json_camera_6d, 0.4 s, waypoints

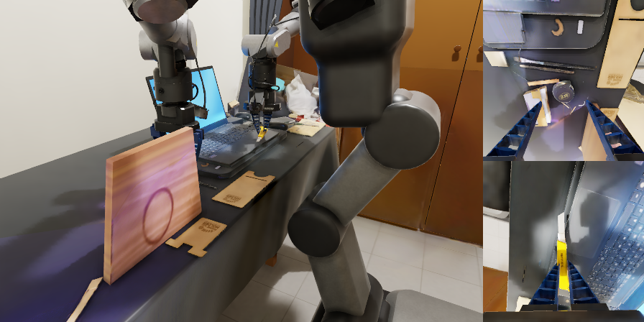R 69 -103 1115, 2 92 38, -98 -7 20, 14. L -160 -2 825, 0 92 38, 89 17 -42, 85. Camera 402, 0 -92 -38
{"right": {"position": [0.069, -0.103, 1.115], "rotation": [-0.215, 0.374, -0.902, -0.977, -0.067, 0.205], "gripper": 0.014}, "left": {"position": [-0.160, -0.002, 0.825], "rotation": [0.448, -0.343, 0.826, 0.894, 0.167, -0.415], "gripper": 0.085}}

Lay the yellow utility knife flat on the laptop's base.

{"right": {"position": [0.032, -0.106, 1.129], "rotation": [-0.218, 0.374, -0.902, -0.976, -0.076, 0.204], "gripper": 0.004}, "left": {"position": [-0.097, -0.009, 0.836], "rotation": [0.468, -0.339, 0.816, 0.884, 0.179, -0.433], "gripper": 0.094}}
